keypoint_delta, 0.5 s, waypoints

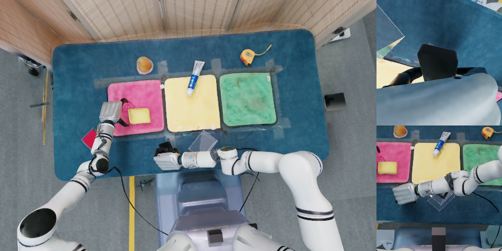R -91 799 -30, -4 96 26, -92 6 -40, 54, tips -11 88 133, -21 132 150, -26 80 94, -40 82 78, -56 83 70. L -290 808 148, 43 90 3, -7 0 100, 101, tips 17 70 144, 29 160 145, 28 78 83, 42 83 73, 66 78 80. Camera 884, 0 99 12, 100 0 0

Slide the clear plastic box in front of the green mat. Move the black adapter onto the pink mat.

R468540475476500495519498507t500500500i500499500 L500500500500500500500500500
